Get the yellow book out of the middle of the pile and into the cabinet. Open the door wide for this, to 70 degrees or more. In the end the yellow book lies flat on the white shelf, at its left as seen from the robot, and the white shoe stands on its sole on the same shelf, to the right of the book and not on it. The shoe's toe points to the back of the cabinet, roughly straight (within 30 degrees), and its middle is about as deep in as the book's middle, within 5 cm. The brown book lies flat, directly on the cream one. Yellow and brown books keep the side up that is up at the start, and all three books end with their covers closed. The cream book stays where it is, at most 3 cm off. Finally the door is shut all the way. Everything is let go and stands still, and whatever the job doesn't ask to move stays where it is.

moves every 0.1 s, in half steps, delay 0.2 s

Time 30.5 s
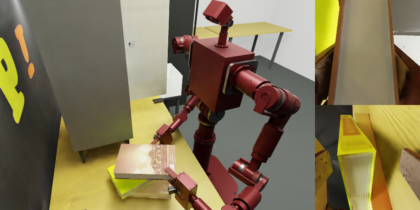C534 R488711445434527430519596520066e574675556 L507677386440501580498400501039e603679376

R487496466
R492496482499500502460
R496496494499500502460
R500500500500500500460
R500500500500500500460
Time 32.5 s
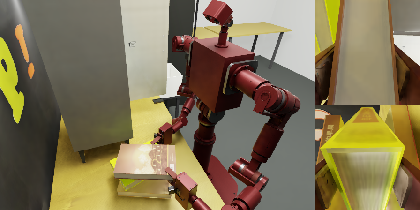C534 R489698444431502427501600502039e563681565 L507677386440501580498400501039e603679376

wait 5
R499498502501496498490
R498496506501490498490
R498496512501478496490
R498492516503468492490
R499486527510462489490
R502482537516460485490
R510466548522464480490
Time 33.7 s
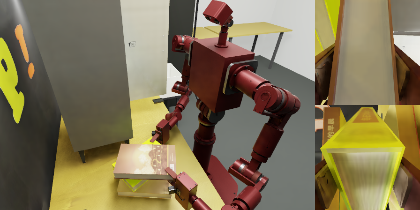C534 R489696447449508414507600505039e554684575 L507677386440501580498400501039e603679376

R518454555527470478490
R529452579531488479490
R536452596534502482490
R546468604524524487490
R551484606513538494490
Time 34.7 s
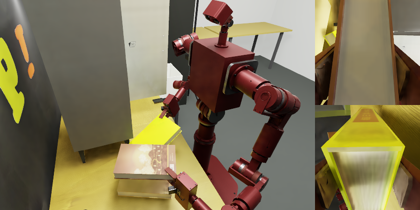C534 R507686490439539431531592524039e593668595 L507678386440501580499400501039e601679374

R520444586489530524490 L486572484491514495490
R506420579485524531490 L483580481492516493490
R496406571481518536490 L484582479490516492490
R485398552481512540490 L488564485493510495490
R481398536483508543490 L493546491496506499490
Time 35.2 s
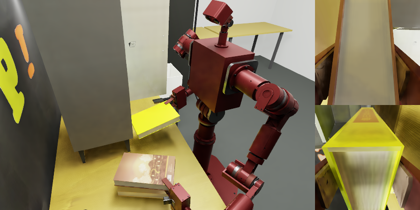C534 R510669511417511445510599505039e617645599 L504697382451510586494401508039e592674368

R462394516484506543490 L497534497
R446394502487506542490e452574491 L498526499
R428406482490506535490e431598473 L500514500501500496536
R415416471490504528490 L500506500501500496536
R412434468493504519490 L501504498501500498524
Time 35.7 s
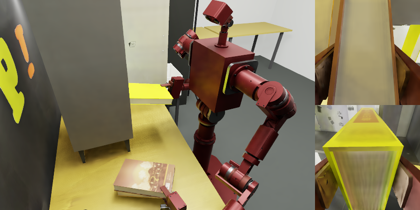C534 R498643514417473452473596493040e611652597 L503704381453510588495401509050e584669363

R413444469495504513490 L503502499
R417460470498504506490
R417468472
R416482474501502492490 L501504498495500496500
R416492474503502486490 L501508498491500495500
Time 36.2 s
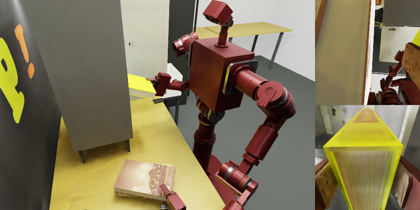C534 R473631504418465456465593491040e587673581 L502705381453511587494401510075e584669363

R420502475504500478490 L505510493489500494500
R419510477506500470490 L508512490488500493500
R434512483506502470490 L517508470491500495500
R449510488507502475490e465494432 L526504450
R465510492506500479490 L530500445
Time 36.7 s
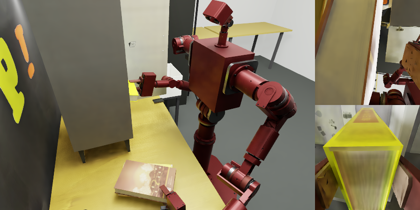C534 R454633499411485456485599496039e572678568 L505707378454521586489402518075e586669361

R477508494504500482490 L526496450
R485506495505500487490 L517478466496494499500
R487502495504500489490 L510460478493490495500
R494500498502500494520e474506501 L511448487491486495500
R500498500501500498520e476514519 L509436486488484493500
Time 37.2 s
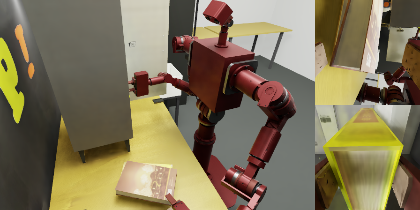C534 R447635497410500456500600501039e566677557 L509702367451524584488403520075e591667357

R501500503502500501513 L507452492491488497500
R502502501 L504470495494492498500
R513502500501498503500 L503488497
R525502502498498506500e511510534
R547504506493498512500e542506554
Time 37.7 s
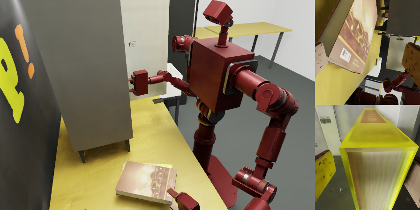C534 R448633497410498456498600500060e565678559 L510690365444531577483405525075e601671359

R566504507493498519500
R559502502494498517500
R546498497495498513500
R532484477492500516500
R519472460491500520500
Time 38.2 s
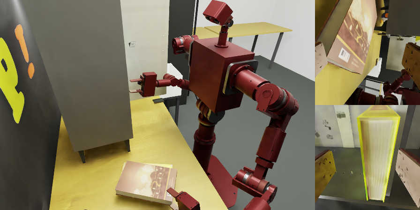C534 R461632498412483456484598492060e576677567 L510691365444531577482405525075e601671359

R503474463493500514500
R491484471495500509500
R474492478
R459498483
R454498486
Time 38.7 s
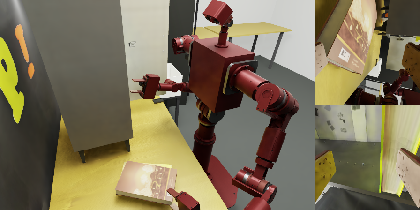C534 R461628490415470457473595487059e576676562 L510691365444531577482405525075e601671359

R452500485
R462500488
R472500490
R485500495
R496500499
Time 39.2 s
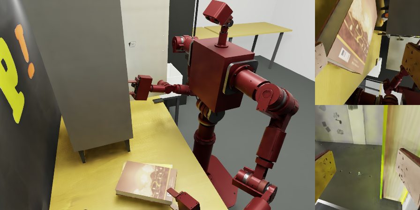C534 R450628486415470457473595487059e566678558 L510691365444531577482405525075e601671359

hold
hold
R511502506500496500500
R524504511499494502500
R550512520499490504461
R575518529497484503461
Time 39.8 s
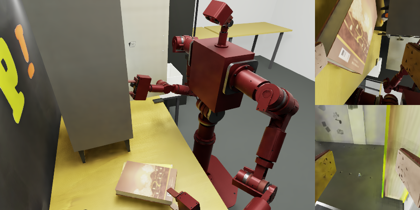C534 R454628487417469455472595485047e568678565 L510691365444531577482405525075e601671359

R597532537496484501485
R612544544494486498500
R614556550494486494500
R613558553495486492500
R607560562496486492500
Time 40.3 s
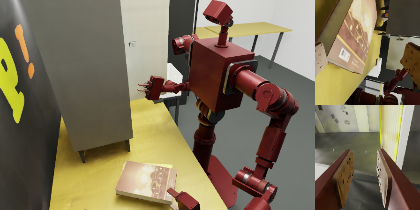C534 R477636497423466447475594476021e582676587 L510691365444531577482405525075e601671359

R603562569498484493500
R596564575500482494500e531434639
R592562580500480494500e511432640
R588560587502478494500
R585560590504476495500
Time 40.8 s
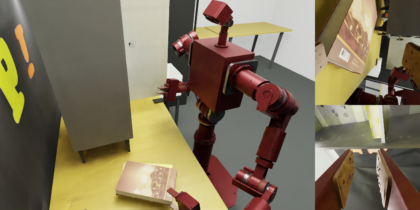C534 R503651516430468436484594470021e596659618 L510691365444531577482405525075e601671359

R579558594504474495500
R575554599504474495500
R566552607506474494500
R559550613506472494500
R538546620508468495500
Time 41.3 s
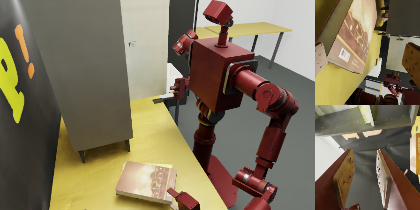C534 R525667545447474419497596471021e587638649 L510691365444531577482405525075e601671359

R522544623512466496500
R494540623515464499500
R473536622515462501500
R455526596516464504500
R445520571515468505500
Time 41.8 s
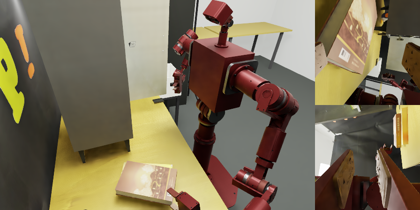C534 R526676574471483406507598481021e569625664 L510691365444531577482405525075e601671359

R429514538514470509500
R415510512513472511500
R410504489512474513500
R413500475512476513500e438534490
R438498478509484510500e453524494
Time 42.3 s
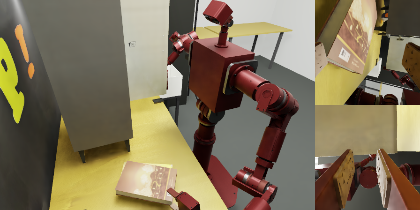C534 R508680582499494400504600494021e551626667 L510691365444531577482405525075e601671359

R460498486506492506500
R483502494
R494500498
hold
hold
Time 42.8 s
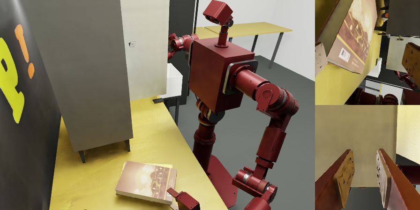C534 R498679579508499400499600499021e543631666 L510691365444531577482405525075e601671359

R504502489
R508502477
R517500459
R521500448500502500500
R522500438500508500500
R522502432502514501500
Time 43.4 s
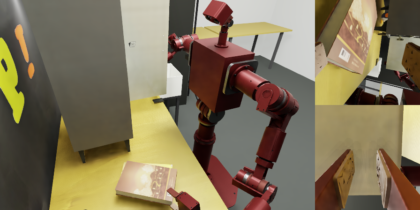C534 R502679569506499400499600499021e545632666 L510691365444531577482405525075e601671359

R525502413501520498500
R523500396501526498500
R514500384500528500500
R507500381500528500500
R496498382498526499500e523576455
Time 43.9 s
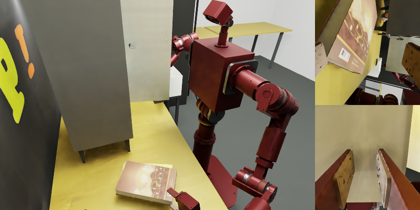C534 R507680543485500401499600500021e552640661 L510691365444531577482405525075e601671359

R488498381498526499500e514586443
R472498382500528500500
R465498383500528500500
R453498388500528500500
R446496389498528499500
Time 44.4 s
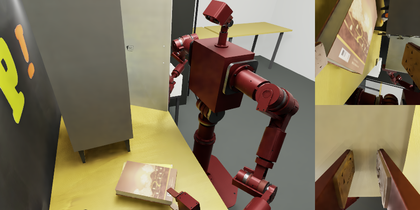C534 R502681515462500407499600501021e556659645 L510691365444531577482405525075e601671359

R435496396498526499500
R430496400498526499500
R422496410500528500500
R420496420500526500500
R432496441498520499500
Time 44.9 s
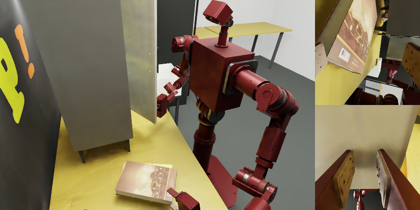C534 R482681487439500421499600501021e557680613 L510691365444531577482405525075e601671359

R445496457498516499500
R456498469500512500500
R462498476500510500500
R463496480500510500500e510500444
R463498480500510500500e512498443
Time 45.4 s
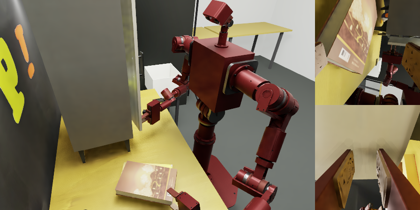C534 R469680478430500429499600500021e558684591 L510691365444531577482405525075e601671359

R463498480498510499500
R462500482500510500500
R467500486500508500500
R474498489500506500500
R498496506500504500540
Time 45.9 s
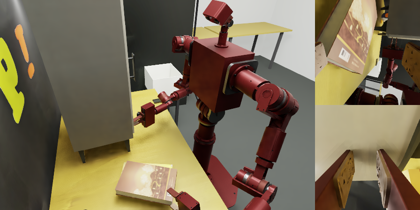C534 R460681473424500436500600501021e559684579 L510691365444531577482405525075e601671359

R521496518500502500540
R500500500500500500516
R500500500
R502494505
R505500504
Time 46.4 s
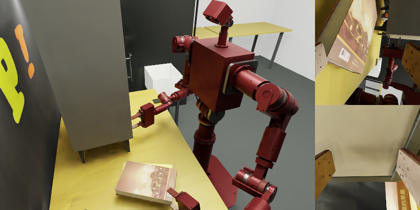C534 R459679474423499436499600500061e560684577 L510691365444531577482405525075e601671359

hold
Re509498493
Re509498493
hold
hold
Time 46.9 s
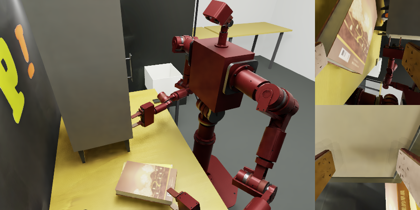C534 R460679474423499436499600501061e560684578 L510691365444531577482405525075e601671359

hold
hold
hold
hold
hold
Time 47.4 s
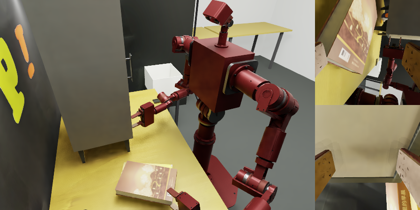C534 R460679474423499436499600501061e561683577 L510691365444531577482405525075e601671359

hold
R509498510e519496500
R521496518e529494508
R541494534
R558488546
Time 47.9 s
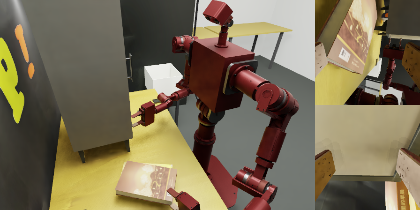C534 R463679477423499436499600501061e566682580 L510691365444531577482405525075e601671359

R548492538
R531498526
R515500512
R503500503
hold
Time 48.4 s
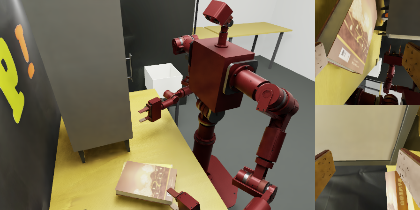C534 R472677484423500436499600500061e574680586 L510691365444531577482405525075e601671359

hold
hold
hold
hold
hold
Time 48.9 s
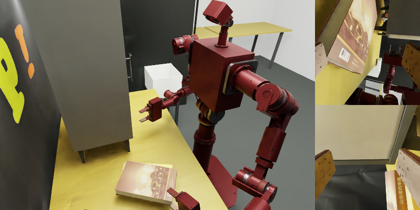C534 R472677484423500436499600500061e574680586 L510691365444531577482405525075e601671359

hold
hold
hold
hold
hold
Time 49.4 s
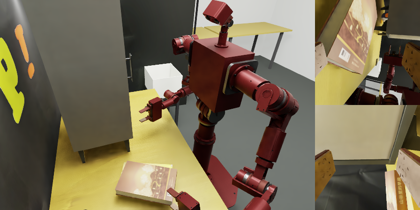C534 R472677484423500436499600500061e574680586 L510691365444531577482405525075e601671359

hold
hold
hold
hold
hold
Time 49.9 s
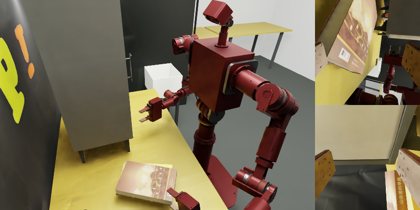C534 R472677484423500436499600500061e574680586 L510691365444531577482405525075e601671359

done
